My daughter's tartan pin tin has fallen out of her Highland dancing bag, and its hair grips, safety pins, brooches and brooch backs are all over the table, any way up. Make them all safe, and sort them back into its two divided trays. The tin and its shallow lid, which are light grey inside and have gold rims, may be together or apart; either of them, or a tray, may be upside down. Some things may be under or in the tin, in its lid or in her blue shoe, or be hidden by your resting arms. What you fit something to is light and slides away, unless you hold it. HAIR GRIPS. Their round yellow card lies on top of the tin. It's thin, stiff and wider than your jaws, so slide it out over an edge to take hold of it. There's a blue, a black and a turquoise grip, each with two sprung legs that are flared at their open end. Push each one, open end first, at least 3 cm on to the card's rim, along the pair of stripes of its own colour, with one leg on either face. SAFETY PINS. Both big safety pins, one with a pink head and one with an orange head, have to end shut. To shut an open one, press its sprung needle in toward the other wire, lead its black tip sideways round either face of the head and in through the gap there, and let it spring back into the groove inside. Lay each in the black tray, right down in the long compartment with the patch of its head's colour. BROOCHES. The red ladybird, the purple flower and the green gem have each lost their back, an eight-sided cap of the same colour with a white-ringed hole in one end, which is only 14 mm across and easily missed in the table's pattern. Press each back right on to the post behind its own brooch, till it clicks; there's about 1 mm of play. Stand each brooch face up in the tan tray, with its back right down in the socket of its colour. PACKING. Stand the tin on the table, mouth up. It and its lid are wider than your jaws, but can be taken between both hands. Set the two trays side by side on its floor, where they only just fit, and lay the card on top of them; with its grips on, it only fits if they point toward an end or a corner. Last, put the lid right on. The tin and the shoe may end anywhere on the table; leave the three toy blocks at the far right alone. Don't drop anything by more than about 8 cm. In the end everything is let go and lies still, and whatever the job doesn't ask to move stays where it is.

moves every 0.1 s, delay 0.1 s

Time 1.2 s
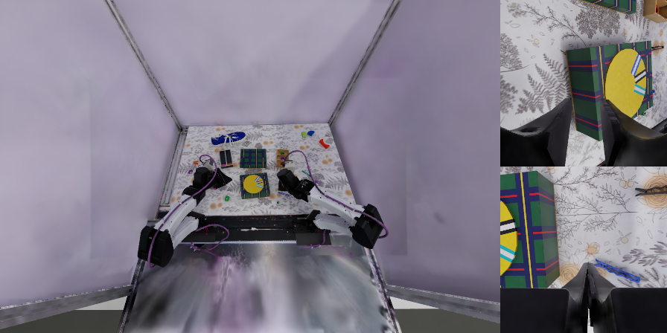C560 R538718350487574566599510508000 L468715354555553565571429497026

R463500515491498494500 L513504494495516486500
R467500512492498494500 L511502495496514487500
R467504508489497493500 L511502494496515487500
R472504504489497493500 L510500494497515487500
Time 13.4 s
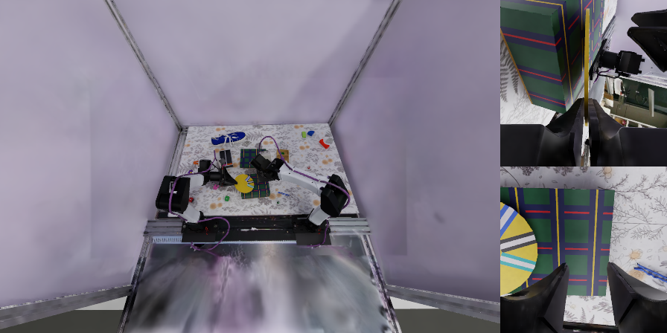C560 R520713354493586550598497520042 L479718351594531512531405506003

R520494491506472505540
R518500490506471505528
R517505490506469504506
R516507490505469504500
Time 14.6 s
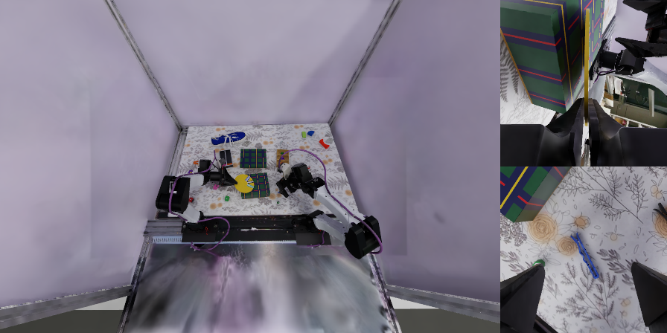C560 R547722344454579541567500574083 L479718351594531512531405505003

R503512489506470506500
R499511489505474506500
R497510489503478505500
R496511489502481505500
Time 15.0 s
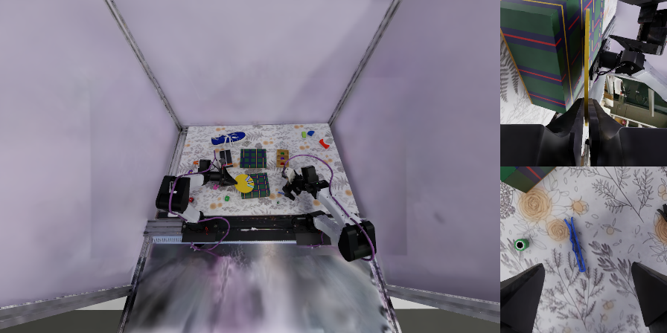C560 R552726343444575535550497586083 L479718351594531512531405505003

R496510489500484505500
R496509490500486505500
R496508490499488505500
R496508490499488505500
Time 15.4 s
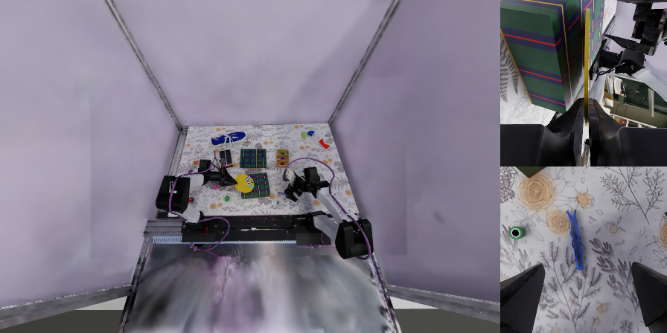C560 R553729342440574531541495591083 L479718351594531512530405505003

R496508490498489505500
R495506490498491505500
R493503490498493505500
R493501491498494505500
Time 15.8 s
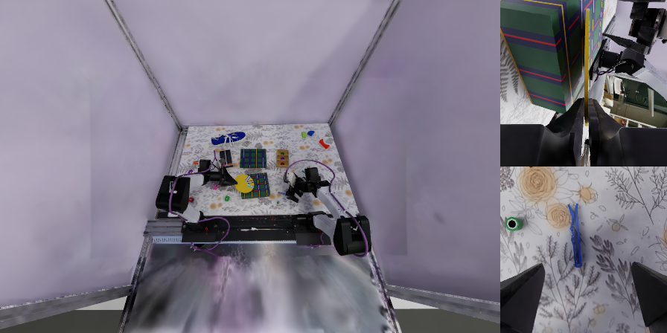C560 R554731341439574528536494593083 L479718351594531512530405505003

R493500491497495505500
R493500492497496505500
R493500492497496505500
R493500493497497505500
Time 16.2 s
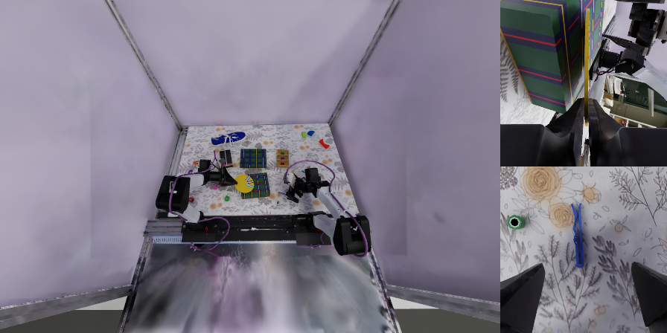C560 R553731341437573527534494594083 L479718351594531512530405505003

R495500494497498503500
R497501496498499502500
R499501498
hold
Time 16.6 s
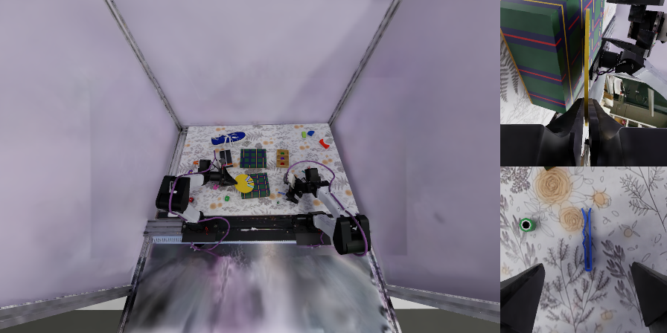C560 R552731339434571524532497595083 L479718351594531512530405505003

hold
hold
hold
R501506501500500500460
R502510501500500500460
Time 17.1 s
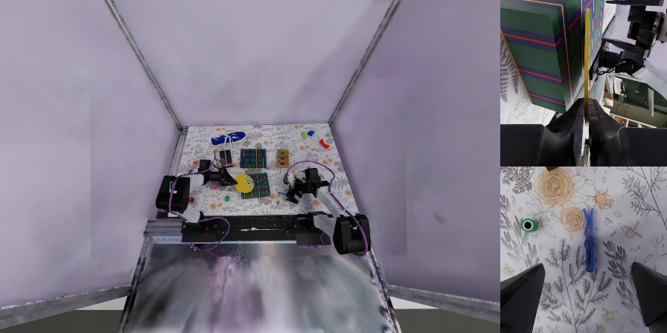C560 R552731339434571524532498595078 L479718351594531512530405505003

R502513502501500500460
R501510505503499500479
R500507507504499500484
R500505508505499500494
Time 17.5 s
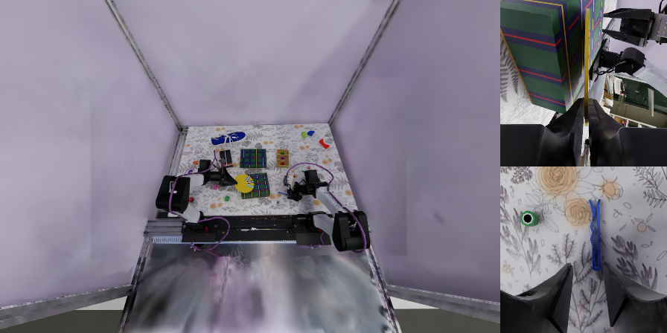C560 R553736337434572521532501595028 L479718351594531512530405505003

R500506508504500500500
R500506508504500500500
R499505508504500500500
R499502507504500500500
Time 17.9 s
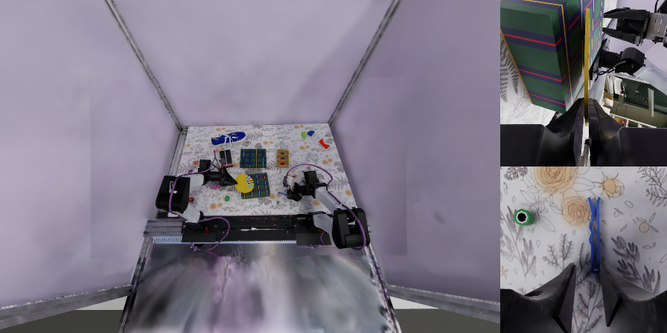C560 R553738337434572521531500595025 L479718351594531512530405505003

R500499507504500500500
R500499505
R500499504
R500499504
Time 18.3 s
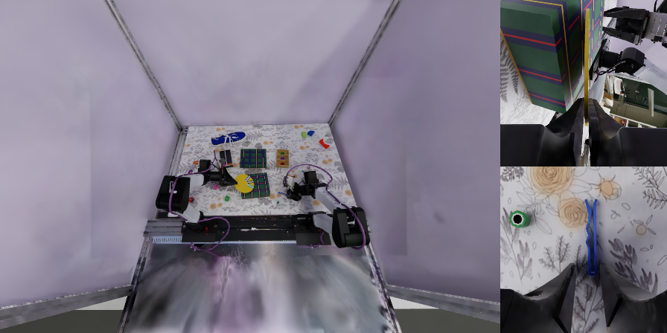C560 R553739338434572522531499595025 L479718351594531512530405505003

R500499504
R500499503
R500500502
hold
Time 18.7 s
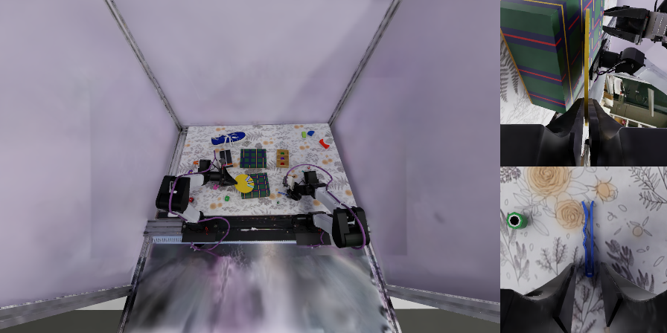C560 R552739339434571524531498595025 L479718351594531512530405505003

hold
hold
hold
R501500500499500500476
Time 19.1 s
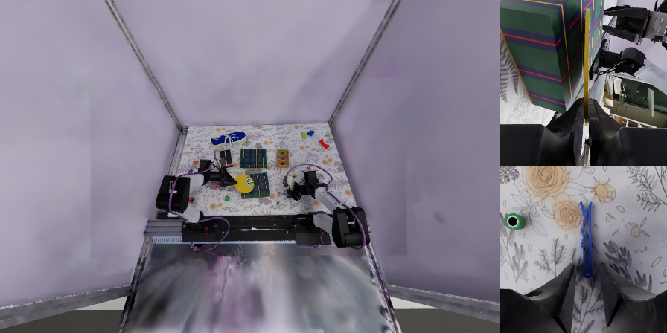C560 R552739339434571524531497595025 L479718351594531512530405505003

R501501500499500500476
R501501500499500500485
R501500500499500500494
R501500500499500500494
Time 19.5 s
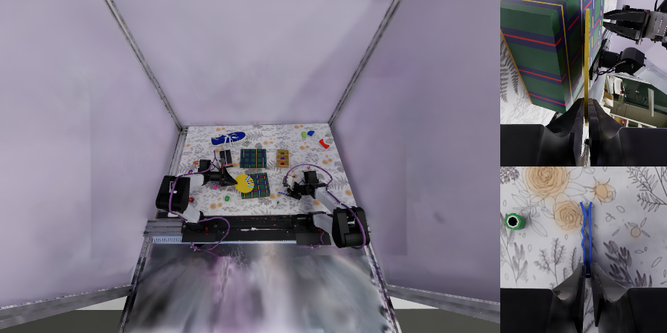C560 R552739339434571524531497595007 L479718351594531512530405505003

R501500499499500500494
R498486504501499500494 L500493497497499497497
R495472508502498500494 L500485494494499493497
R493462511503497501494 L500480492492499491497
R489458518510494504494 L499471489490499487497
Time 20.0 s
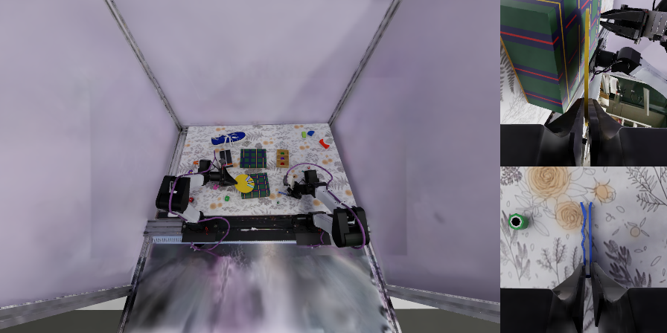C560 R552734341433571524531497595007 L479717350595528511527404511003

R486462518514491507494 L499462488489498485497
R482468517517487509494 L499457486488498483497
R478468518520484511494 L499454486487499482497
R474467522524482513494 L500454488487499481497
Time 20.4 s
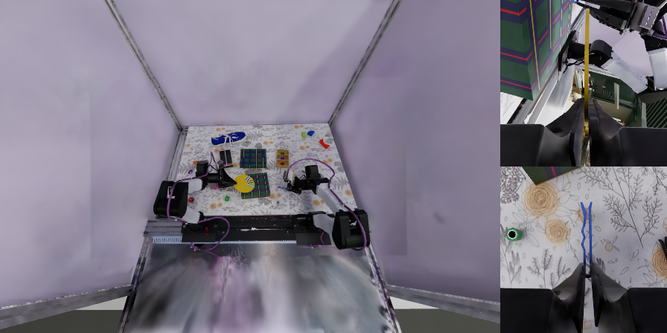C560 R550728345430566526525490596007 L479710346598517511515403521003

R472466525526481514494 L500454489487499481497
R471467526527481514494 L500464494492499486497
R470467525528481515494 L500472497496499491497
R470467525529481515494 L500479499500499495497
